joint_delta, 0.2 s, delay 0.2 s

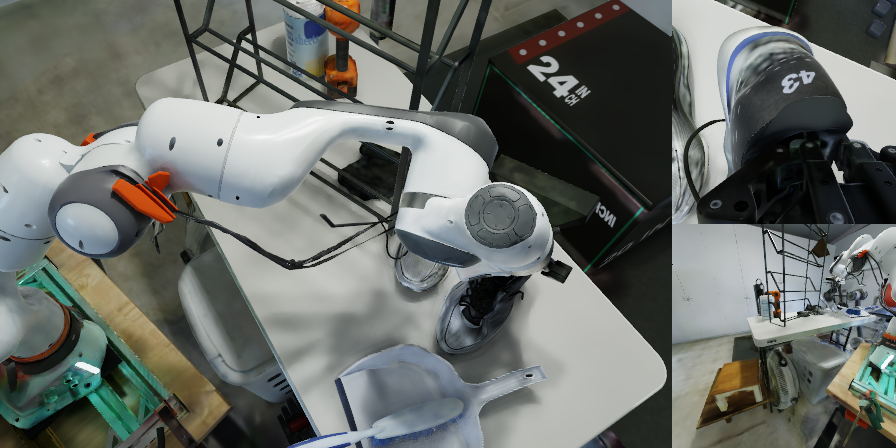R joints -24 45 -37 -65 51 124 106, 626 -583 191, 50 -13 -86, 4 -98 17, 16. Camera 134 -605 947, 37 34 -86, 68 -74 0

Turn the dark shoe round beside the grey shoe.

R495534515501518532482484
